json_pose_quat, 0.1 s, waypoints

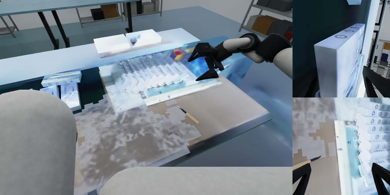R 552 -131 248, 17 63 -76, 89 24 39, 90. L 487 662 47, 73 50 -47, 39 27 88, 63. Base. Camera 63 61 591, 69 1 -72, 0 -100 -1
{"right": {"position": [0.552, -0.131, 0.248], "rotation": [0.111, -0.523, -0.779, -0.328], "gripper": 0.090}, "left": {"position": [0.487, 0.662, 0.047], "rotation": [0.239, 0.399, 0.760, 0.454], "gripper": 0.063}, "base": [0.000, 0.000, 0.000]}

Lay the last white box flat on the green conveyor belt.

{"right": {"rotation": [0.108, -0.519, -0.780, -0.332]}, "left": {"position": [0.467, 0.652, 0.057], "rotation": [0.239, 0.399, 0.756, 0.460]}, "base": [0.000, 0.000, -0.001]}
